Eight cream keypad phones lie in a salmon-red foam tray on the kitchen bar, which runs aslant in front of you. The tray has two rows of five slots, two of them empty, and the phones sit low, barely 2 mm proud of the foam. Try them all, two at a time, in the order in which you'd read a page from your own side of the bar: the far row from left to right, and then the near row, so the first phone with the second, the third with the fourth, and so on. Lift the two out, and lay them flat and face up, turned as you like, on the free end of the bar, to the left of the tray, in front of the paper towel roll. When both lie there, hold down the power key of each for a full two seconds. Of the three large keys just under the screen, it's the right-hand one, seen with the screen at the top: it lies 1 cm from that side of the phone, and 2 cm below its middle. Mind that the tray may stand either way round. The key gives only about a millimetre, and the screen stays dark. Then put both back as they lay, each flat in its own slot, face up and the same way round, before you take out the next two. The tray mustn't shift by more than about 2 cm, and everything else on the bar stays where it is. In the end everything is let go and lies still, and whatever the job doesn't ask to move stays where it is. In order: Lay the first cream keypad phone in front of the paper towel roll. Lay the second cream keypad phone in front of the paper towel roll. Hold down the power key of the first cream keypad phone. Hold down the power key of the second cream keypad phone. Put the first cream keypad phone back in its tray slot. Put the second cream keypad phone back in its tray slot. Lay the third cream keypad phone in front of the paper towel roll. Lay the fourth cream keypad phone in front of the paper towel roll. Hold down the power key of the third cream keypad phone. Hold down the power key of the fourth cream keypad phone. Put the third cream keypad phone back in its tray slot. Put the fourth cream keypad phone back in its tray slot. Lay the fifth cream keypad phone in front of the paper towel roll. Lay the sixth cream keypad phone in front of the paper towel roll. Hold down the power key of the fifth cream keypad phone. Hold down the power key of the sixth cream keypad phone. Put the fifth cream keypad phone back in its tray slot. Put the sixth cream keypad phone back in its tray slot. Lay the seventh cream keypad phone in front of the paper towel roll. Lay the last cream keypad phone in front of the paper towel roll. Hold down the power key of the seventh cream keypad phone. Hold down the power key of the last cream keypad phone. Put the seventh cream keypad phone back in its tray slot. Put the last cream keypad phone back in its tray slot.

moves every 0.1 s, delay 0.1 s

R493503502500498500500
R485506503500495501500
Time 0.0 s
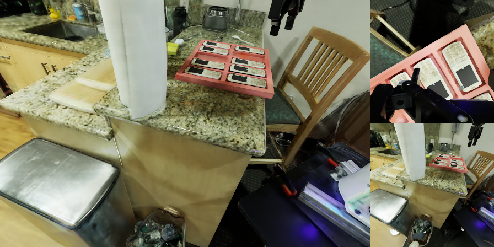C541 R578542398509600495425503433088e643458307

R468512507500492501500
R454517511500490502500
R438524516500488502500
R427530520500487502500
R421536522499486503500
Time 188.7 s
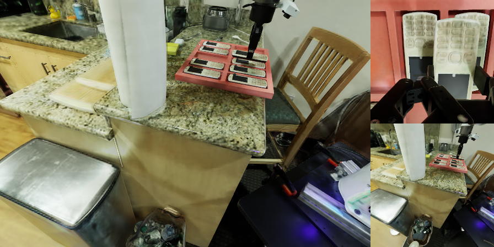C541 R571568428500600502468502405055e629461332

R525507597498497500490
R524508597498497500490
R521510590498497500490
R517512584498497501490
R509519567498497501490
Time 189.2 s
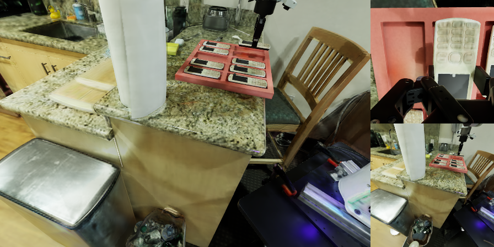C541 R585568463502600501468502405055e624471352

R503525553498497502490
R497526535498497502490
R494525522499497502490
R493519514499497502490
R493513510500497502490
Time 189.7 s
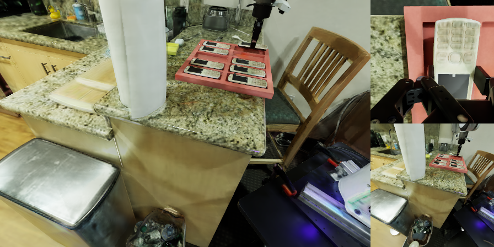C541 R588576474502600500468500405055e622478363

R493508510500497502490
R493506509500497502490
R493506509500497502490
R493507508500497502490
R494507508500497502490
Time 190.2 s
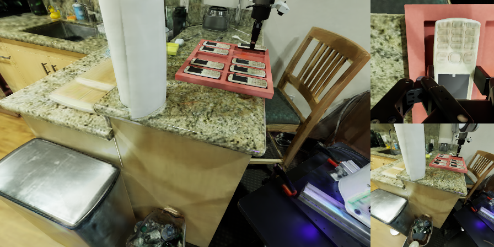C541 R588576474502600500469500405055e622480364

R495507507
R497505506
R498502504
R499500502
hold
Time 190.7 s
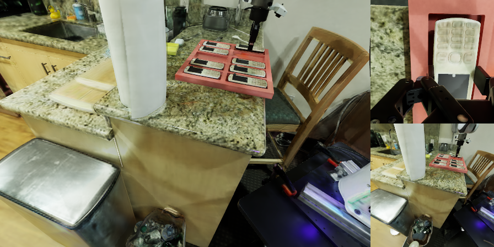C541 R586578476501600499471499404055e621481366

hold
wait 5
R501503498
R502506498500501500490
R502509498
R502511498
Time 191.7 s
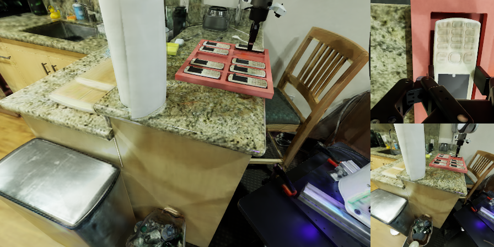C541 R586578476500600500471500404055e621482366

R501511499
R501510499
R501507500
R500505500
R500505500
